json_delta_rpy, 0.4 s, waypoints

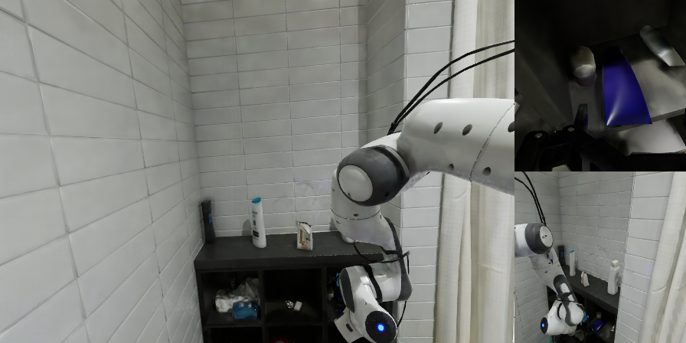R 583 -187 103, 68 -51 -53, -67 -73 -15, 88. Camera 80 420 740, 89 -44 -13, -45 -89 -7

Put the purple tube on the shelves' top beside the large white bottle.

{"arm": {"position": {"x": 5.6, "y": -4.4, "z": -21.0}, "rotation": {"roll": 1.2, "pitch": -0.6, "yaw": 0.5}}}
